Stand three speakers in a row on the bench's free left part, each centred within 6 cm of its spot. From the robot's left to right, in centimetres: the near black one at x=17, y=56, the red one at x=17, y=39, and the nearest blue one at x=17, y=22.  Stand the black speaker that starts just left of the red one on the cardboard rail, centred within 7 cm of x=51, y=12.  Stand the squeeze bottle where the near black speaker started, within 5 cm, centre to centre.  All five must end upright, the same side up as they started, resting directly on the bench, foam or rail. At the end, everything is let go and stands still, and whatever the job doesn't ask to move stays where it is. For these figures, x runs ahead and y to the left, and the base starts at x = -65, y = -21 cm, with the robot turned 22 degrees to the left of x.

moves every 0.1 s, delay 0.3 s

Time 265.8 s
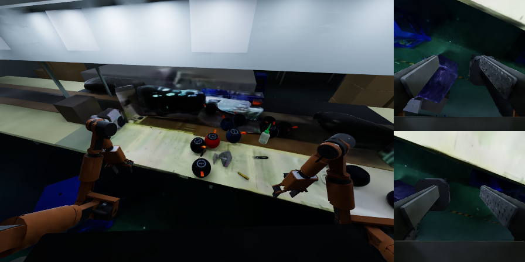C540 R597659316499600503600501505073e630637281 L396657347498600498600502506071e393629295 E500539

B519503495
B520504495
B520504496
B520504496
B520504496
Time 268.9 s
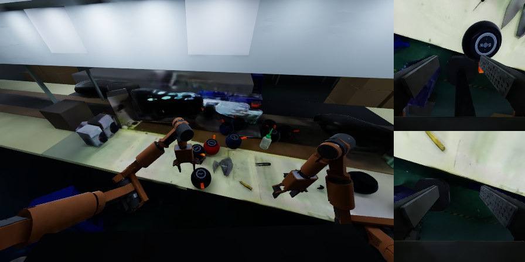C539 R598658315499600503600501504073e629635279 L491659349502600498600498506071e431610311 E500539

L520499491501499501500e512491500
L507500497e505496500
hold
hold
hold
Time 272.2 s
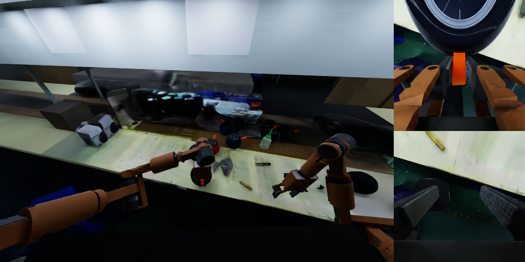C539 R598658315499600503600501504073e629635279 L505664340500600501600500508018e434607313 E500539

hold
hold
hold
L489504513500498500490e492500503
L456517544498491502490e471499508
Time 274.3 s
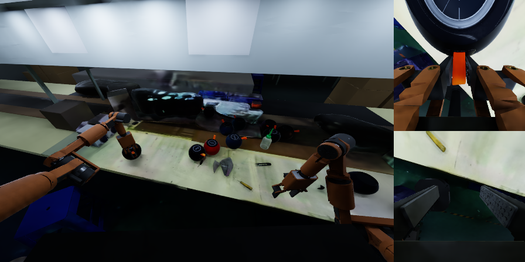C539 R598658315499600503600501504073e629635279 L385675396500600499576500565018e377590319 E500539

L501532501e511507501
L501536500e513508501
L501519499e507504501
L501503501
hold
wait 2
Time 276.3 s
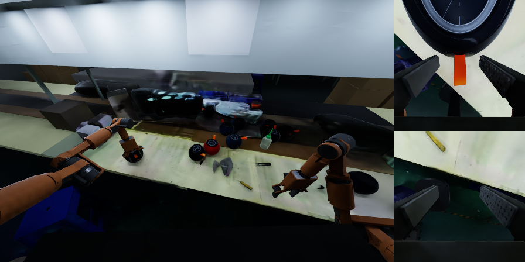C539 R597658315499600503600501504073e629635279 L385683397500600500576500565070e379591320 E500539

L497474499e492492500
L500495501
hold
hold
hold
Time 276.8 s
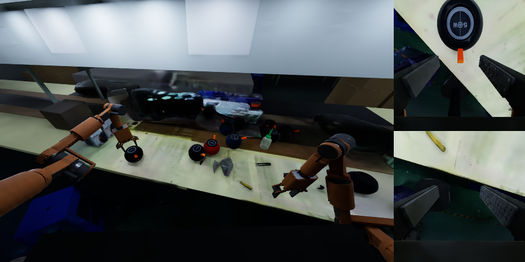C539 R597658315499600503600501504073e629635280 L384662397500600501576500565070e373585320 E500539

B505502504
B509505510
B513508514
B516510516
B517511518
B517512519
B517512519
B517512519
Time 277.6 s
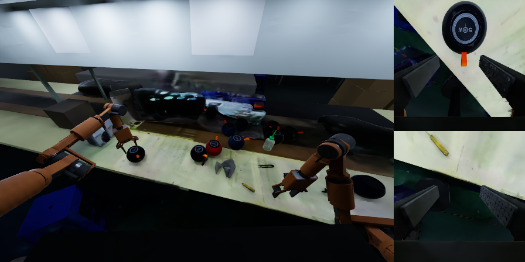C539 R596657317499600503600501504073e628635281 L383662398500600501576500565070e373585321 E500539

B517512518
B516511518
B516511518
B516511518
B517511519
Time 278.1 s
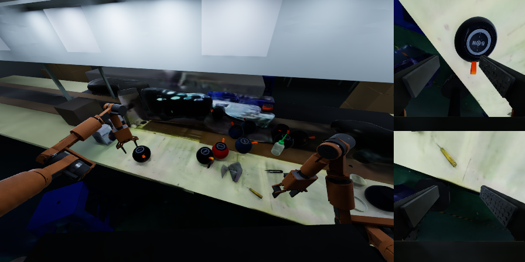C539 R595658315499600503600501505073e627635280 L381663395500600501576500565070e372586318 E500539

B517511519
B517512519
B517512518
B517512518
B517511518
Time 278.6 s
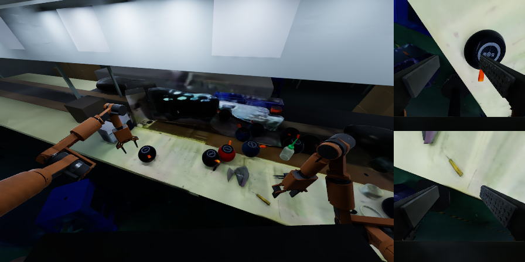C540 R594658314499600503600501504073e626635278 L380663395500600501576500565070e370586318 E500539

B517511519
B516511519
B516511519
B516512519
B517512518
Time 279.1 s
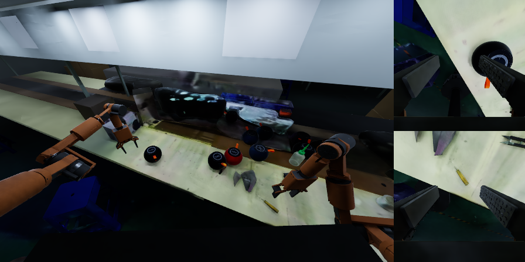C540 R593658315499600503600501504073e625635279 L379662395500600501576500565070e370585318 E500539

B517512518
B517511518
B517511518
B517511519
B517511519
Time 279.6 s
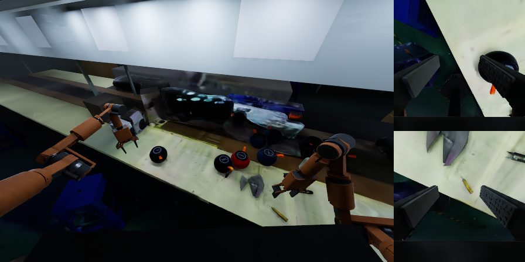C540 R594663320499600503600501505073e626640284 L380667400500600501576500565070e370590322 E500539

B517511519
B517511519
B517511519
B517511518
B517512518
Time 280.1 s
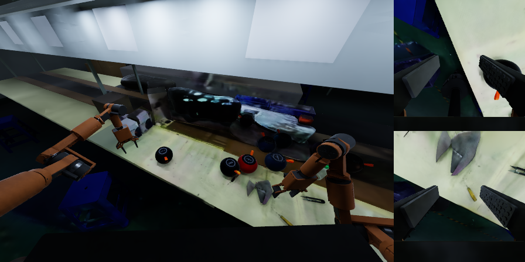C540 R593659316499600503600501505073e625636280 L379664396500600501576500565070e369587319 E500539

B517512518
B517512518
B517511519
B517511519
B517511519
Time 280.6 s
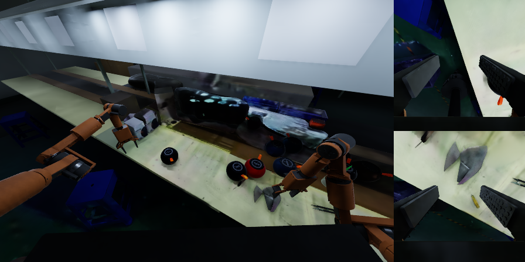C539 R598659318499600503600501505073e630636283 L384663398500600501576500565070e374586321 E500539

B516511519
B516511518
B517511518
B513508513
B509506508
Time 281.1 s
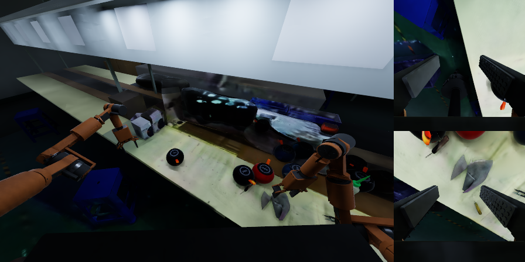C539 R600657321499600503600501506073e633634285 L385662398500600501575500566070e377585320 E500539

B505503505
hold
hold
hold
hold
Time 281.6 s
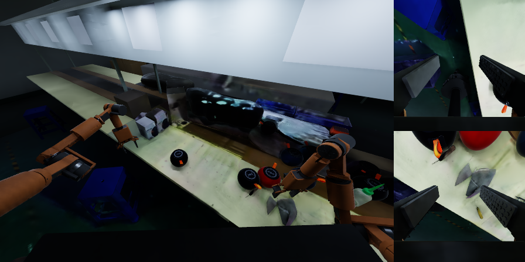C540 R598657314499600503600501505073e630635279 L384662394500600501576500565070e375585317 E500539

R495501507500498500500e497499505
R484504526499493501500e490495517
R473507546498488501500e483490531
R469508556498486500500e479486538
R473507551499487498500e480485535
R483505534500492498500e487489523
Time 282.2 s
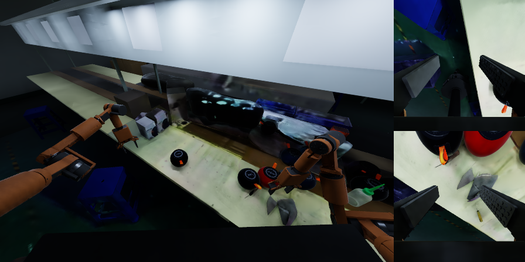C540 R594659321498600501599502512073e628633283 L384662394500600501576500565070e375585317 E500539

R493501514500497499500e495495510
R499500503
hold
hold
hold
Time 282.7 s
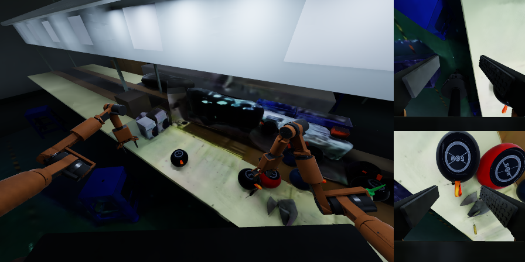C540 R584661339500600500596500527073e621629294 L384662394500600501576500565070e375585317 E500539

R499514500e499507491
R497546498500501501500e496522472
R497570492e494531456
R500560489499501499500e495525461
R501528493e498511482
R500506498
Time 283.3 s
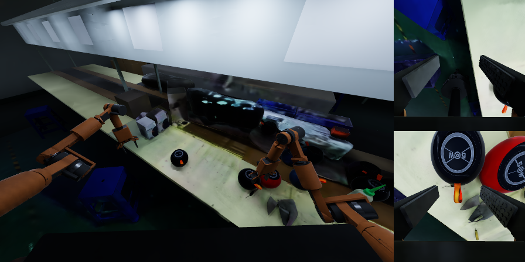C540 R584674339499600500597501526073e620633289 L384662394500600501576500565070e375585317 E500539

hold
hold
hold
R500499500500500500460
R500500500500500500460
R500500500500500500460
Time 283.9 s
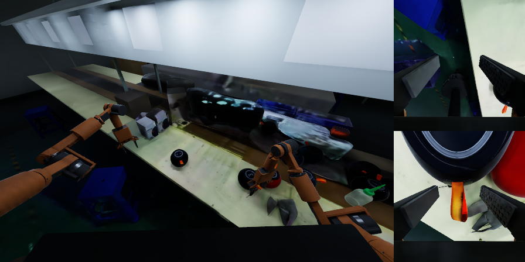C540 R584685336500600499597500526073e619639281 L384662394500600501576500565070e375585317 E500539

R500499500500500500460
R500500500500500500475
R500500500500500500481
R500500500500500500481
R500499500500500500481
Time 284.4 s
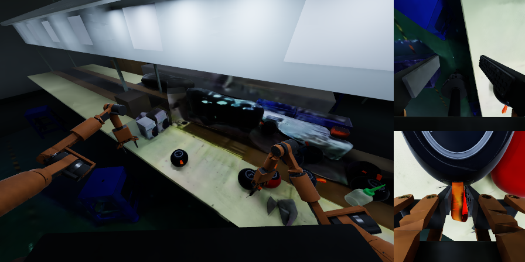C540 R584685336500600499597500526020e619638281 L384662394500600501576500565070e375585317 E500539

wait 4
R499485501e502495508
R498452502500500501490e505482528
R500428500e507471541
R503439500e505474535
R503472501e502487516
R501494501
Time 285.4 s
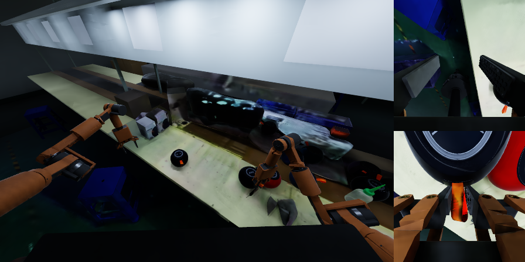C540 R583669336500600498597501526020e620634287 L384662394500600501576500565070e375585317 E500539

hold
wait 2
R500499505501501500490e498499502
R502498519502505501490e495497506
R505496538503509503490e491495510
R509495553505513504490e487492514
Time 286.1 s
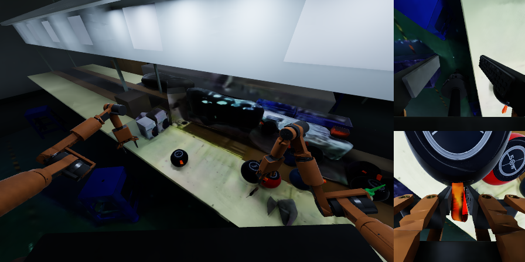C540 R584662336500600499597501525020e620629295 L384662394500600501576500565070e375585317 E500539

R514496561505516504490e484490516
R521500563504516503490e481488518
R526505561503516502490e480487519
R528511554501514501490e479485519
R528516544499511500490e479484519
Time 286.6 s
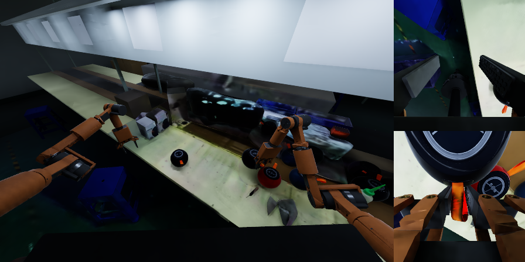C540 R589661360495600506600505505020e615625300 L384662394500600501576500565070e375585317 E500539

R524522532497508499490e480484517
R518525522496505498490e481485515
R511525514495502498490e483486513
R506521509495500498490e486487511
R502516504496499498490e490490508
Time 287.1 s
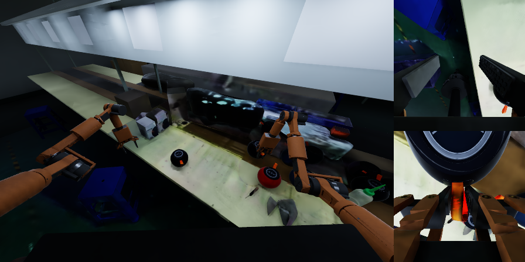C540 R603672384497600504598503483020e604618310 L384662394500600501576500565070e375585317 E500539

R500509502e494495504
R500503501e498499501
hold
hold
hold
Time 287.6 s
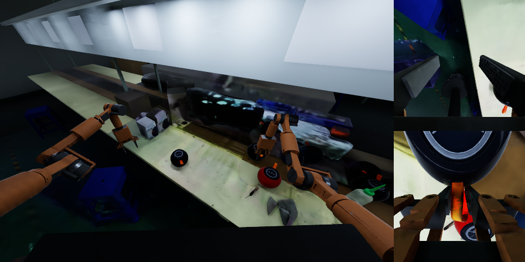C540 R605679386500600499599500484020e598613313 L384662394500600501576500565070e375585317 E500539

hold
R500504500e500501499
R500512500e500503498
R500513500e500503498
R500507499e500502499
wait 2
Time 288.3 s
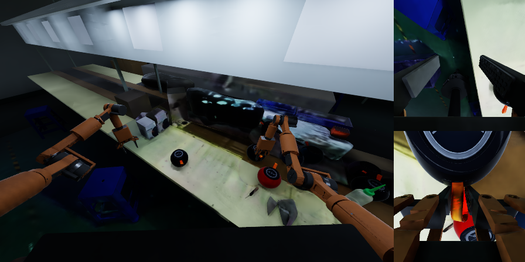C540 R605682387500600499599500484020e598614313 L384662394500600501576500565070e375585317 E500539

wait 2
R500500500500500500540
R500499500500500500540
R500499500500500500540
R500500500500500500531
R500500500500500500516
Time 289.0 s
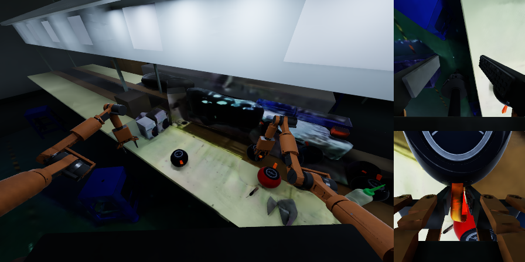C540 R605682387500600499599500484042e598614313 L384662394500600501576500565070e375585317 E500539

R500500500500500500509
hold
hold
hold
R500486500e500495503
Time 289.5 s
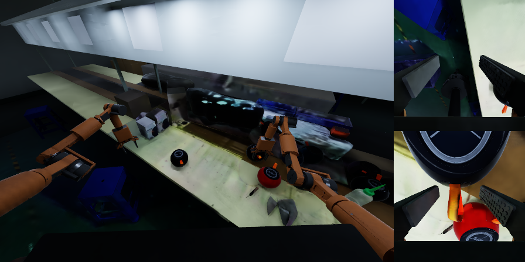C540 R605682387500600500599500484071e598613314 L384662394500600501576500565070e375585317 E500539

R501456501e499486510
R501435501e499479515
R500445500e499481512
R500474500e500491506
R501494500
hold
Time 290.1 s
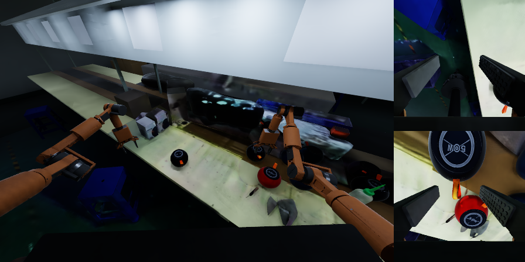C540 R605664387500600500599500484071e598609316 L384662394500600501576500565070e375585317 E500539

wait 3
R505500496500505500500e502503498
R519501484500517500500e507512491
R534502469500529500500e512521484
R542503459499535500500e515525479
R539502459499534500500e515523479
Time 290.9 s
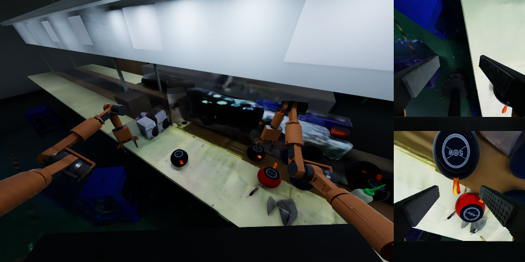C540 R608660385500600501596500473071e600610316 L384662394500600501576500566070e375585317 E500539

R526501471500523500500e510515485
R511501487500509500500e504507493
R502500498
R500500500
hold
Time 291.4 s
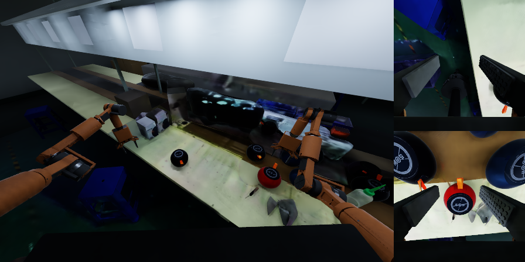C540 R624661369500600500574500433071e605619308 L384662394500600501576500565070e375585317 E500539

hold
R501515501500499499500e503506494
R500549503e510519480
R497575499e514528470
R497565493499500501500e512523473
R499530495e506510487
R500506499
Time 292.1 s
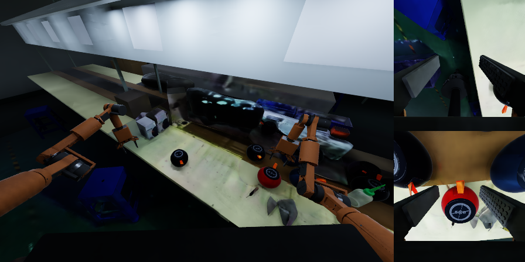C540 R623678370501600501574500433071e608623304 L384662394500600501576500565070e375585317 E500539

hold
hold
hold
R500500500500500500460
R500500500500500500460
R500499500500500500460
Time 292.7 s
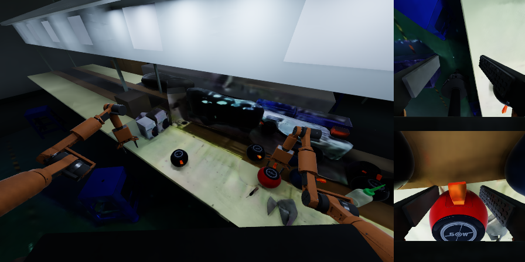C540 R623686368500600499574499433071e610628299 L384662394500600501576500565070e375585317 E500539

R500499500500500500460
R500500500500500500476
R500500500500500500484
R500500500500500500484
R500500500500500500484
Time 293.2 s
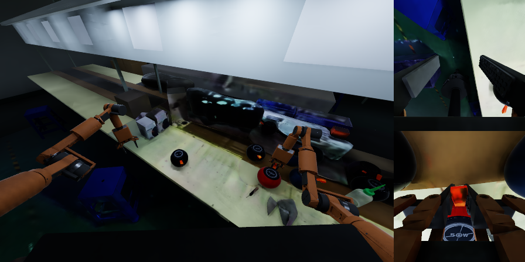C540 R623686369500600500574500433017e610627299 L384662394500600501576500565070e375585317 E500539

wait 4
R501488501e500497504
R502460504e501487514
R502431504e502475525
R501416502e503468529
R499422498e503469527
R499448497e502478518
R499478499e501491507
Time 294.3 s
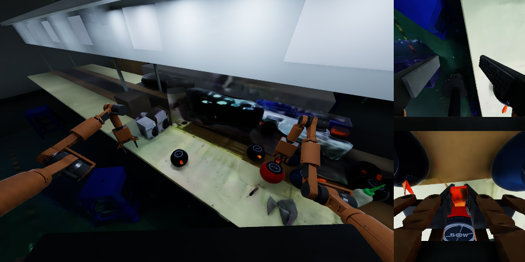C540 R623667369500600499574499432017e610621305 L384662394500600501576500565070e375585317 E500539

R500495500
hold
hold
hold
R498501501e499500500
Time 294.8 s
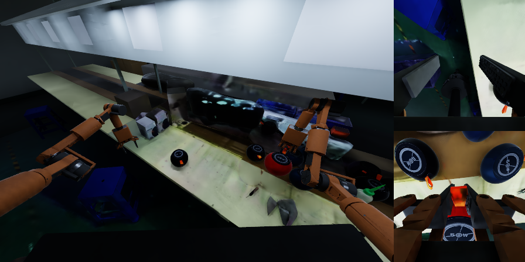C540 R623649369500600499574500432017e610613312 L384662394500600501576500565070e375585317 E500539

R493503503500502500490e495500501
R485505507500504500490e491500502
R476508509499505500490e486500503
R470510511499507500490e481500504
R463512513499508501490e477500504
R456514514499509501490e474500504
R450515514500510500490e471500503
R446516513500511500490e469500502
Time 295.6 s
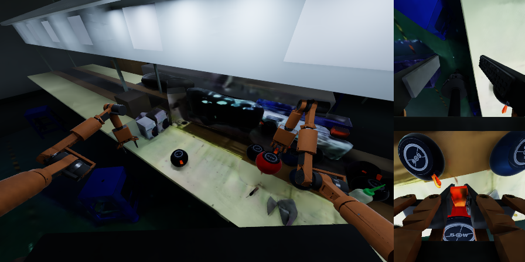C540 R612653373500600498566499425017e604614313 L384662394500600501576500565070e375585317 E500539

R442516511499512500490e468498502
R438516509499512500490e466496502
R436515507500512500490e465496500
R435514504500512500490e465496499
R434513502500512499490e465495498
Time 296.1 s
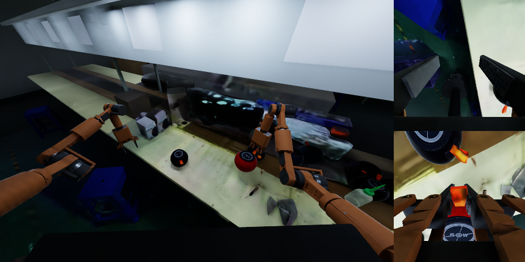C540 R581663379500600497545498411017e587613313 L384662394500600501576500565070e375585317 E500539

R435513499500512499490e465494497
R437512496500512500490e467495495
R441511494501511500490e469495494
R445509492501510499490e472495493
R450507491501509499490e474494494
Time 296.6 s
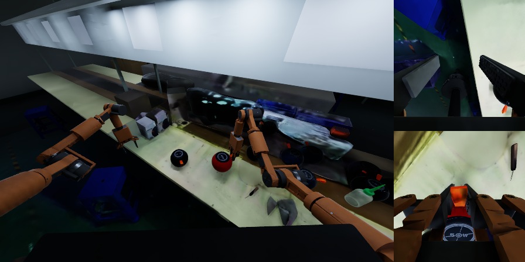C540 R551670379501600497524497403017e571611312 L384662394500600501576500565070e375585317 E500539

R456506491501508500490e477495494
R463506492501507500490e481496494
R470504493501506500490e485496495
R478502495500504500490e489497496
R487501497e493498498
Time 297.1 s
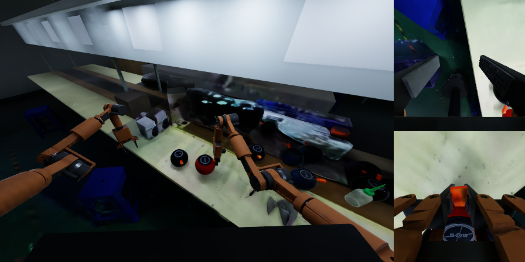C540 R526674374501600498505498400017e558609308 L384662394500600501576500565070e375585317 E500539

R495500499e498500498
hold
hold
hold
hold
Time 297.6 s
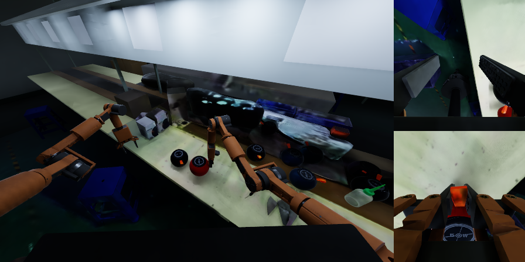C540 R518675372502600499500499400017e554608307 L384662394500600501576500565070e375585317 E500539

R500509500e501504498
R500527500e502506496
R500531500e502506496
R500516499e501503498
R500503500
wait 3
